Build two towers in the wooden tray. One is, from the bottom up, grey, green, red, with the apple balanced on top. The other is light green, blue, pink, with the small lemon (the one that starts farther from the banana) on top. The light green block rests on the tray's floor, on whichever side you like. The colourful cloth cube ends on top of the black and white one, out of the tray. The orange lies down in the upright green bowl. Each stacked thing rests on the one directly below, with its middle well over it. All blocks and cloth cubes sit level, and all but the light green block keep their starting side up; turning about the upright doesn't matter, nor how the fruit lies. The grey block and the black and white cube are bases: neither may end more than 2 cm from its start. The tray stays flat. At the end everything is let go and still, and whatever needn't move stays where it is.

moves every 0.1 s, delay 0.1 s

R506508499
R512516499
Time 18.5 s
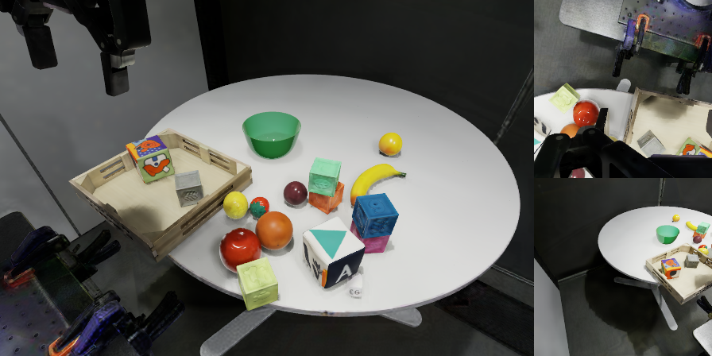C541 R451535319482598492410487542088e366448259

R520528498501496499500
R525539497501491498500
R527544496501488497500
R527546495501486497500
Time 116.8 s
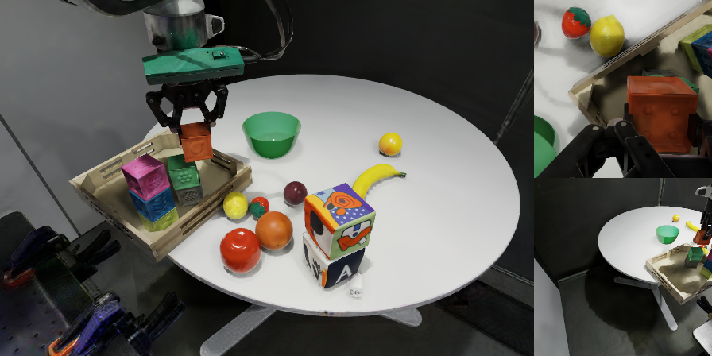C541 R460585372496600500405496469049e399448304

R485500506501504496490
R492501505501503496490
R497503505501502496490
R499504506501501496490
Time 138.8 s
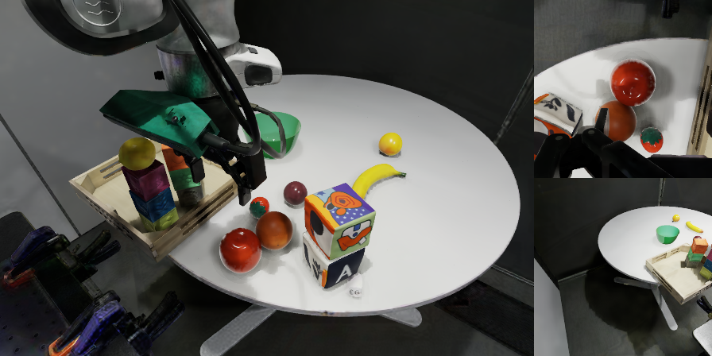C541 R479587333500600499419500559089e399446292

R512542500502516500500
R510536501502514500500
R508524502502510499500
R506519503502508499500
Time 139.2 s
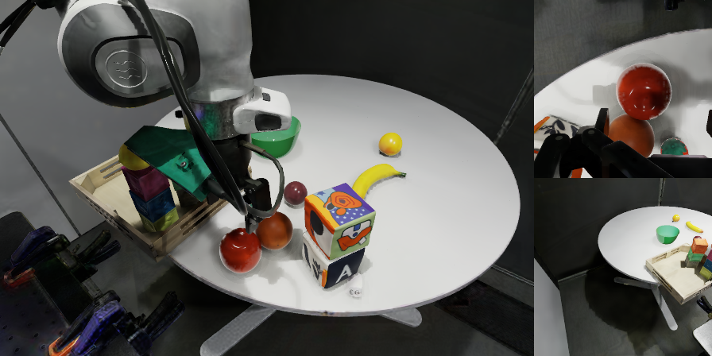C541 R481599332499600499428500569089e408450299

R504515503502506499500
R503514504502505499500
R502514504502504499500
R502513504502504499500
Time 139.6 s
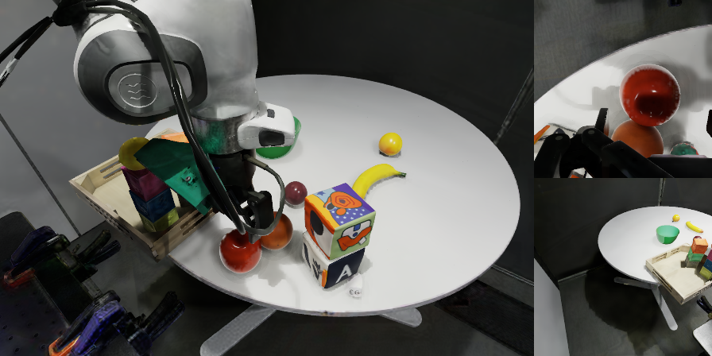C541 R482603331499600498430501572089e412452302

R501513505503504499500
R501512505503504499500
R501512505503504499500
R501509505503503499500
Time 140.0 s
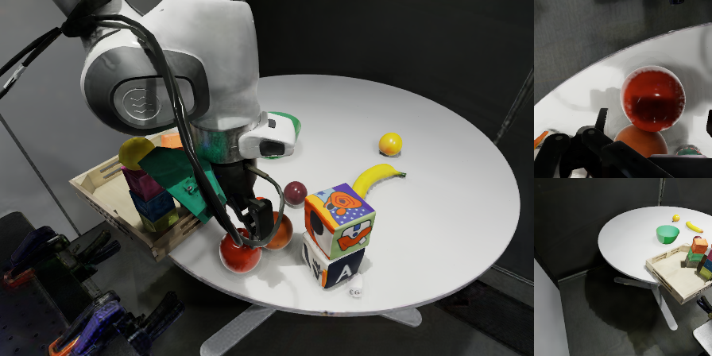C541 R483607331499600498432501573089e414453304

R501506505503502499500
R501503505503502499500
R501501505503502499500
R500501504503502499500
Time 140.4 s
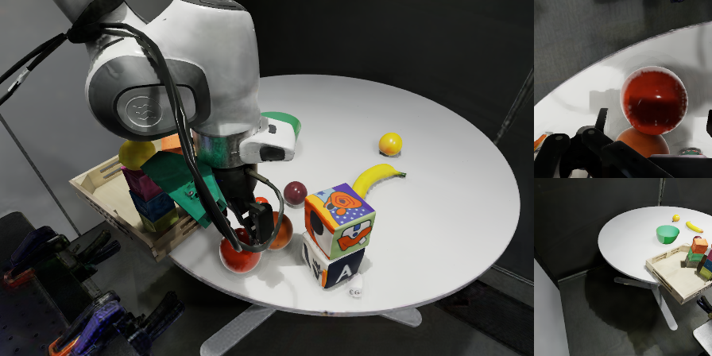C541 R483608331499600498432501574089e415454305

R500501504502502499500
R499501503
R499501501
hold
